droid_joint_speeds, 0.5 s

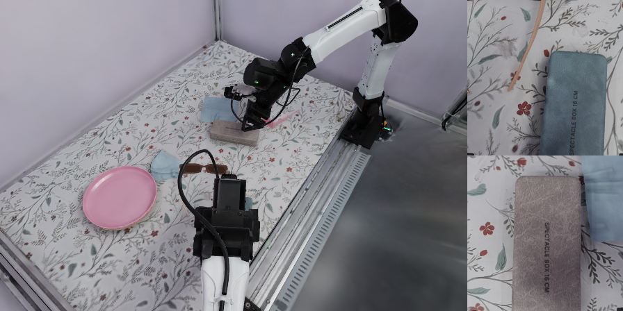R joints 48 98 67 -32 11 22, 292 -116 93, 44 20 -87, 41 -91 -1, 86. L joints -57 50 33 -39 -2 0, 136 204 107, 35 -45 -82, -83 -56 -4, 90. Camera -42 428 714, 36 -50 -79, -81 -58 0

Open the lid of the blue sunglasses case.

[0.00, 0.00, 0.01, -0.01, 0.00, 0.01, 0.09, -0.07, 0.07, 0.00, -0.01, 0.03, -0.01, 0.09]
